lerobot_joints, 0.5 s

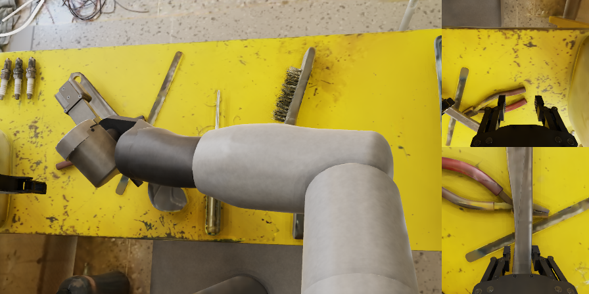R joints 47 -2 -96 -75 101 42 -56, 299 142 39, 21 19 -96, 70 -71 1, 30. L joints -85 80 128 -124 50 -30 -51, 217 303 116, 1 -1 -100, 0 100 -1, 42. Camera 156 -206 843, 18 23 -96, 4 -97 -22
{"right_j1.pos": 46.8, "right_j2.pos": -1.7, "right_j3.pos": -96.1, "right_j4.pos": -74.8, "right_j5.pos": 101.3, "right_j6.pos": 41.8, "right_j7.pos": -55.6, "right_grip.pos": 42, "left_j1.pos": -85.2, "left_j2.pos": 79.9, "left_j3.pos": 128.2, "left_j4.pos": -124.0, "left_j5.pos": 50.1, "left_j6.pos": -29.8, "left_j7.pos": -51.1, "left_grip.pos": 57}

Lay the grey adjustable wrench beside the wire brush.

{"right_j1.pos": 47.9, "right_j2.pos": -0.2, "right_j3.pos": -90.5, "right_j4.pos": -82.5, "right_j5.pos": 107.2, "right_j6.pos": 45.5, "right_j7.pos": -64.4, "right_grip.pos": 0, "left_j1.pos": -85.2, "left_j2.pos": 79.9, "left_j3.pos": 128.2, "left_j4.pos": -124.0, "left_j5.pos": 50.1, "left_j6.pos": -29.8, "left_j7.pos": -51.1, "left_grip.pos": 59}
